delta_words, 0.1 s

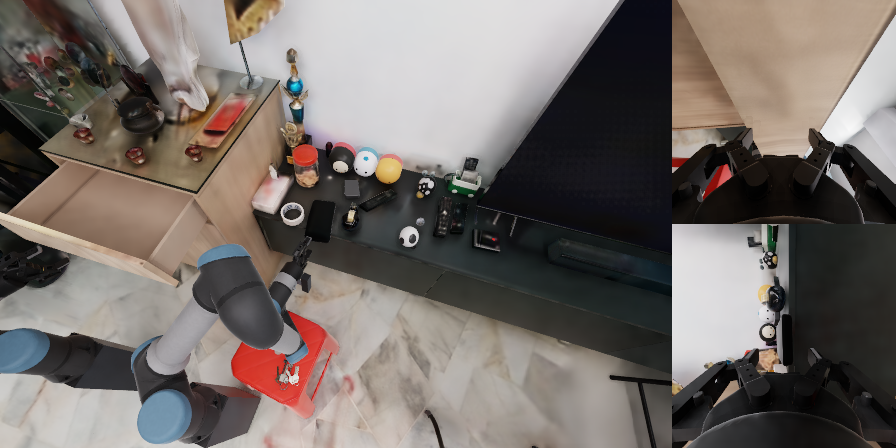R -106 968 501, 41 14 90, -5 99 -13, 77. L -850 776 369, 80 -7 59, -3 -100 -8, 85. Camera 1122, 0 85 53, 100 0 0

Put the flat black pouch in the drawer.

R left 1 down 4 tipaway 0 close 1 L tipaway 0
